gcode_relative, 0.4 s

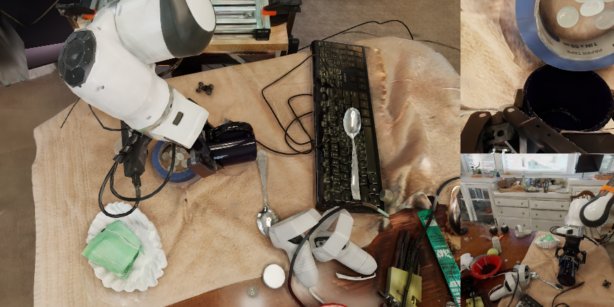R 463 119 44, -10 47 -88, -98 -19 1, 83. Camera 777 145 641, -45 0 -89, 0 100 1

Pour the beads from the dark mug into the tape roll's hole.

G91 G1 X-0.7 Y0.8 Z1.4 A0.0 B0.2 C0.1 S87.6
